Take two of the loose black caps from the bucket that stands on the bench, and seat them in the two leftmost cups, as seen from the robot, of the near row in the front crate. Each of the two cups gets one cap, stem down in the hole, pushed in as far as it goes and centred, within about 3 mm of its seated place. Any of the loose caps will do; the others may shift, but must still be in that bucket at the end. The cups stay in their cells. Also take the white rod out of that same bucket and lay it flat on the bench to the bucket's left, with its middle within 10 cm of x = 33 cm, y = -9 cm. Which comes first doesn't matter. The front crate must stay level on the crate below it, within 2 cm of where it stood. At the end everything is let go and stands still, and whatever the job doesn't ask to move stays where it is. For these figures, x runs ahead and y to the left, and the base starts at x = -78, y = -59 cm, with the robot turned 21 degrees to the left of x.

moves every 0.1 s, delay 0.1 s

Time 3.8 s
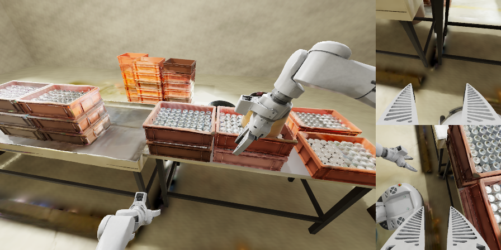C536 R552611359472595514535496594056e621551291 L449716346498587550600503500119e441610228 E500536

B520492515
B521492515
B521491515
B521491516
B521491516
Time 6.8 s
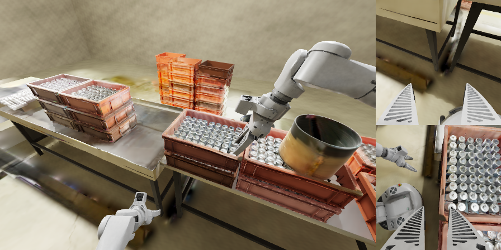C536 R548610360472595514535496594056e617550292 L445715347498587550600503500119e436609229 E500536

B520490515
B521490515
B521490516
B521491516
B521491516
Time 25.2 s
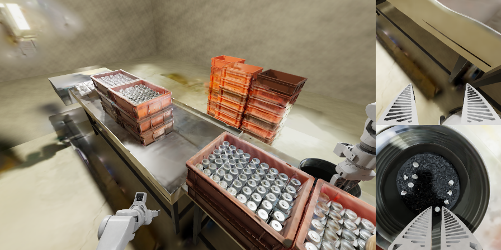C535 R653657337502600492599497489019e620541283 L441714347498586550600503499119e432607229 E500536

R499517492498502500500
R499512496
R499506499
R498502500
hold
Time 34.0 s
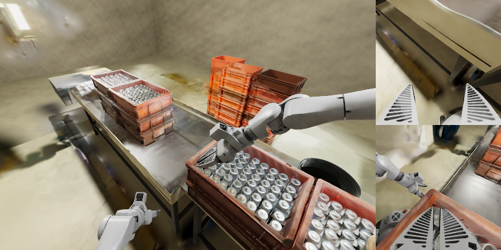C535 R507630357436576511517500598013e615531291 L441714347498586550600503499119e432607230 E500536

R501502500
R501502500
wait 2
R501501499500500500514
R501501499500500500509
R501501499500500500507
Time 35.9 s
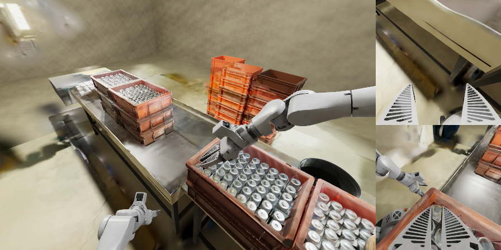C535 R510627356437577511518500598021e617529289 L441714347498586550600503499118e432607230 E500536

R548482503497504493500
R558481506497505491500
R563482506497505491500
R567483507497506491500e510499481
R568484508497507491500e508501483
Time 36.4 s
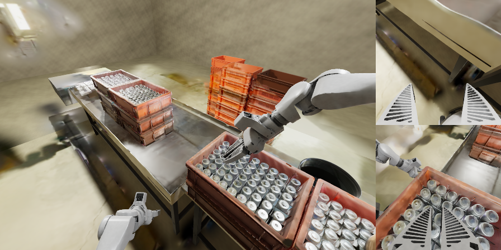C535 R537621356450586509524504597021e622524281 L441714347498586550600503499118e432607230 E500536

R568489505496508491500
R567489505497508491500
R567488506497507491500
R567489506497507491500
R566491506498508491500
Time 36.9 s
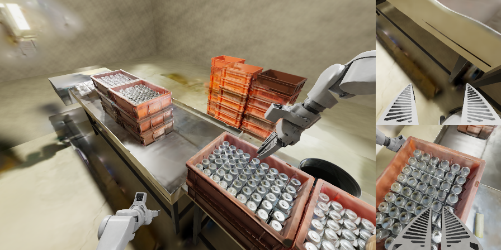C535 R573617358467594507536505593021e625524274 L441714347498586550600503499118e432607229 E500536

R565493505498508492500
R565496504498508492500
R566498505498508492500
R565501504499508492500
R565504504499508492500
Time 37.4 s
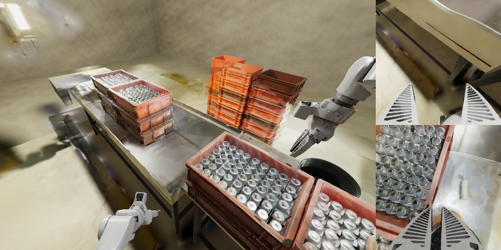C535 R608617359484598507549502587021e625523272 L441714347498586550600503499118e432607229 E500536

R563510502499508492500
R562516501498508491500
R560524499498509491500
R558529498499509491500
R552539494499509491500
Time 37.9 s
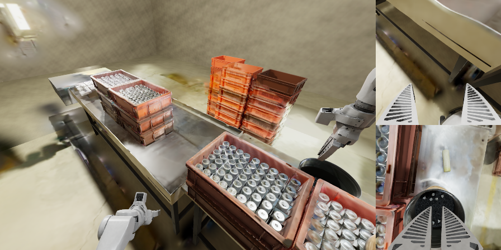C535 R640625360501600506562495579021e625525274 L441714347498586550600503499118e432607230 E500536

R545545492499509492500
R535552489500509493500
R528558487500509494500
R519554485499507495500
R512547487499505496500
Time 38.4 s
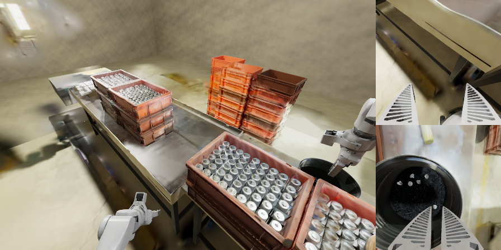C535 R661649356516599505572485568021e623534278 L441714347498586550600503499118e432607230 E500536

R505534493499503499500
R503525496
R500515501
R499510501
R498504503
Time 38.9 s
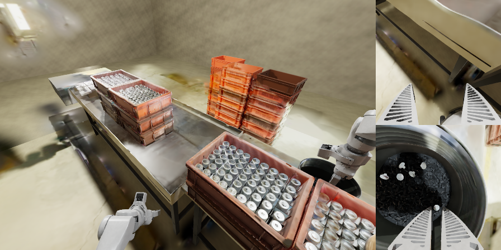C535 R664663352518598503573484566021e621542281 L441714347498586550600503499118e432607230 E500536

R498501503
R497499504
R496499504
R496499504
R496499504
R498499503
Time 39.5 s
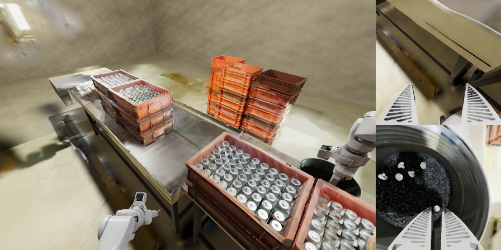C535 R664664352518598503573484566021e620542281 L441714347498586550600503499118e432607230 E500536

R499499502
hold
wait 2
R500502500499499500500
R500505500498498501500
R501507499498498502500
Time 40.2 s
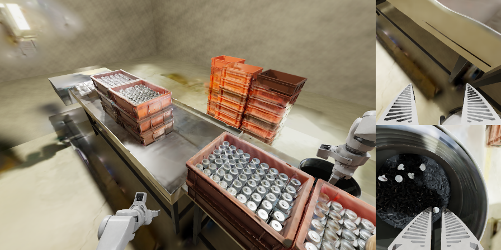C535 R664664353517598503573485567021e620543282 L441714347498586550600503499118e432607230 E500536

R502508498
R501507497
R500506498
R500504499
R500504499
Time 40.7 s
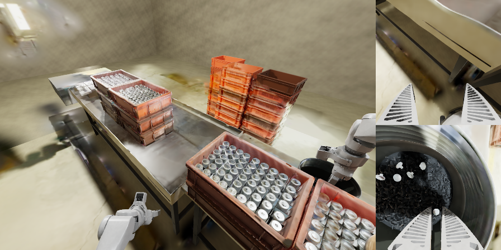C535 R664667353516599502572487568021e618545283 L441714347498586550600503499118e432607230 E500536

R501504499
R501503499
R500502499
hold
hold
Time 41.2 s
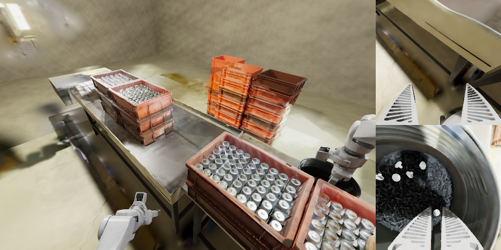C535 R664668353516599502572487568021e618546284 L441714347498586550600503499118e432607230 E500536

hold
R501501499499500500486
R501500499499500500486
R499500499500500500495
R499500499500500500495
R500500499499500500495
R499497499
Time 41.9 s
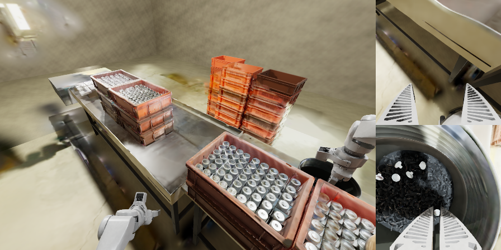C535 R664668353516599502572487568013e618546284 L441714347498586550600503499118e432607230 E500536

R499493499
R497486500
R496480501500499500490
R488470505500498501490
R482463507500497502490
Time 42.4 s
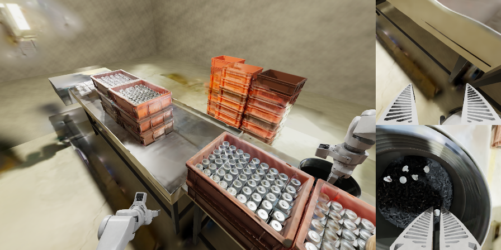C535 R661662353515599501571488569013e619542283 L441714347498586550600503499118e432607230 E500536

R471453513500495503490
R464447515500493503490
R459445516500492503490
R458446514500492502490
R455449510500491501490e502480495
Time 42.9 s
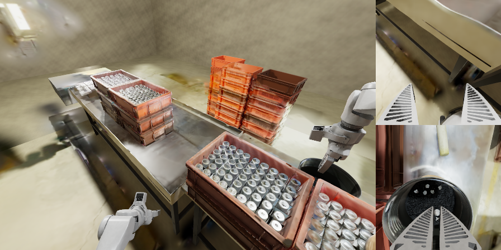C535 R644640358510600500563494577013e622529281 L441714347498586550600503499118e432607230 E500536

R452451506500491500490e502480496
R448458499500491501490
R447461497500490501490
R444470495500490504490
R442478493500489506490
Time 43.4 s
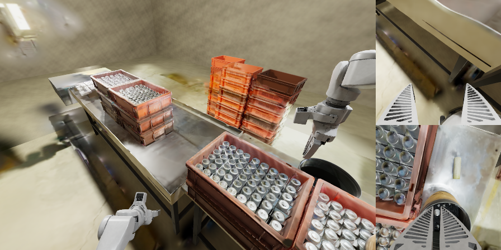C535 R617619358506600500549496587013e622520279 L441714347498586550600503499118e432607229 E500536

R439486492501489510490
R439492492501489512490
R441498492501489513490e502498496
R442502493501489514490e502501496
R443503495502490515490
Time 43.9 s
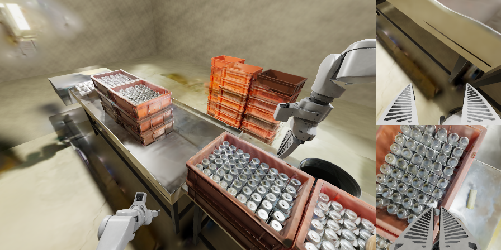C535 R586615354486599501531504595013e623518277 L441714347498586550600503499118e432607229 E500536

R443506493502490517490
R443510491502490517490
R443511493503491517490
R443513492503492517490
R444514492503492517490
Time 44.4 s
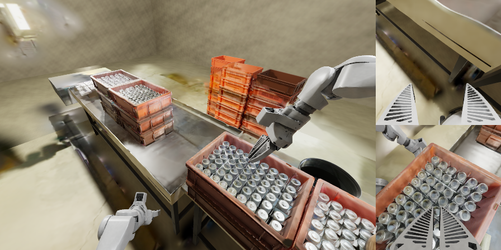C535 R555618352457590501513505599013e624524276 L441714347498586550600503499118e432607229 E500536

R446514492503493516490
R449515494503495514490
R459513496502496510490
R468511496501497507490
R479508498501499503490
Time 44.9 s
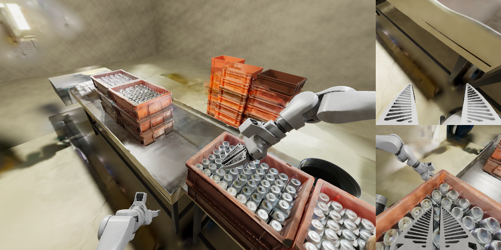C535 R530624350437577500502501600013e623531278 L441714347498586550600503499118e432607229 E500536

R486506499
R492502499
R498502499
hold
hold
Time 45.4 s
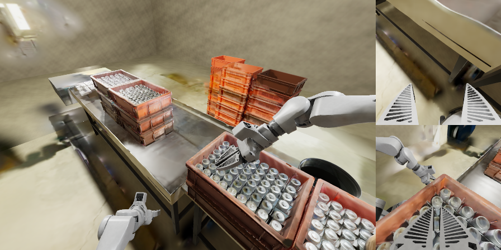C535 R525625349435576500501501600013e622532281 L441714347498586550600503499118e432607229 E500536

R494501500
R488502500500500501490
R480504499
R475505499
R480506498
R488508498
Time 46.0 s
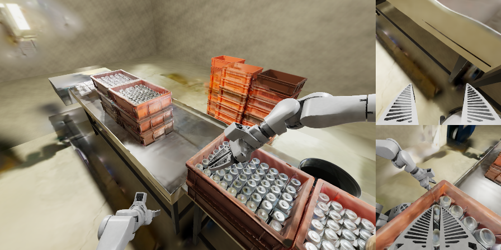C535 R517627350434575501502500600013e620532284 L441714347498586550600503499118e432607229 E500536

R494507499
R498506500
R500505502
R501504502
R500503501
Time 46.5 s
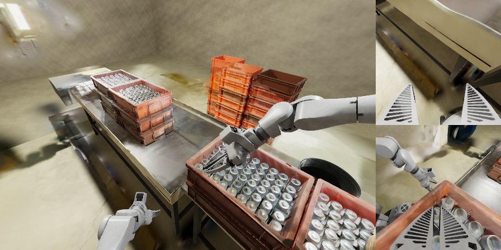C535 R514630349435576500501501600013e618533286 L441714347498586550600503499118e432607229 E500536

R500503501
R500503501
R501503502
R501502502
R501501501
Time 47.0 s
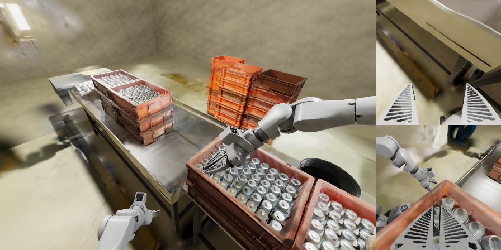C535 R514631349434575500501501600013e618533287 L441714347498586550600503499118e432607229 E500536

R502501501
R502501501
R501501501
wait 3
R501501500501500500514
R501501500501500500509
R501501499500500500507
R500501497
R500501497
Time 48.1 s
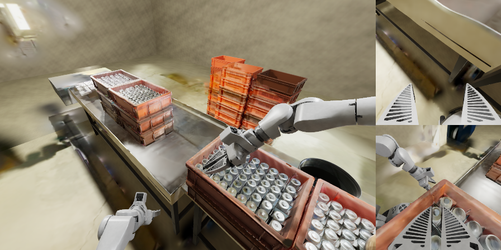C535 R514631350434575501501499600021e618533286 L441714347498586550600503499118e432607230 E500536

R500501498
R500497498
R501493498
R504487499499500499500
R505481500500500498500
R511473501500500495539
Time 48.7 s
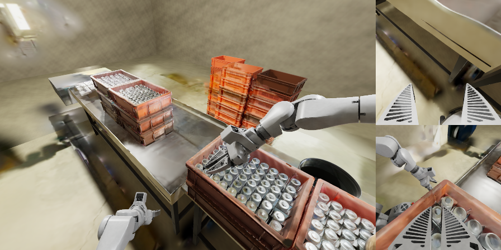C535 R516628349436577500501500600021e619531286 L441714347498586550600503499118e432607230 E500536

R517467501500500491539
R521464503501500488520
R522464503501500487500
R516472503501500490500e498484502
R509480502501500494500e498491502
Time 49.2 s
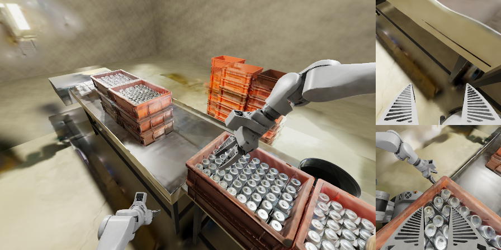C535 R526615349451587500501501600059e619521286 L441714347498586550600503499118e432607229 E500536

R505493499
R501496500
R500498500
R500498500
R500498500
R500498500
hold
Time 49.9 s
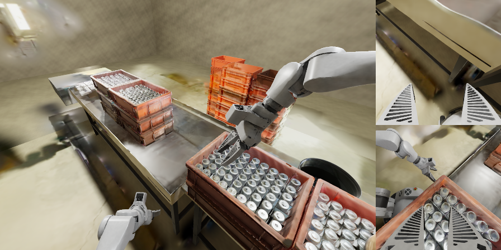C535 R528611349454589500501500600059e618520286 L441714347498586550600503499118e432607230 E500536

hold
hold
hold
hold
hold
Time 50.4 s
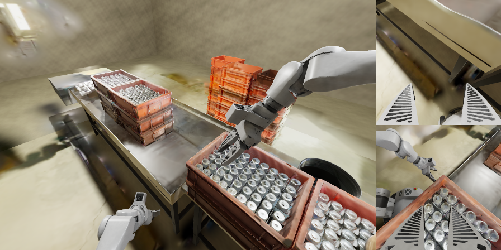C535 R528611349454589500501500600059e618519286 L441714347498586550600503499118e432607230 E500536

hold
hold
hold
hold
hold
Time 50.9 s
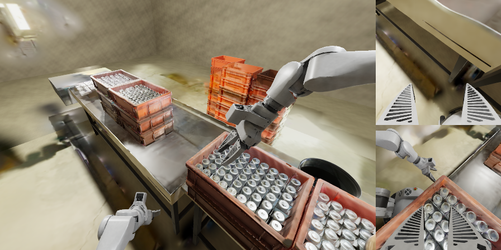C535 R528611349454589500501500600059e619519286 L441714347498586550600503499118e432607230 E500536

hold
hold
hold
hold
hold
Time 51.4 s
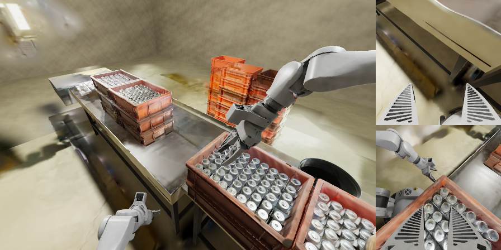C535 R528611349454589500501500600059e619519286 L441714347498586550600503499118e432607230 E500536

done
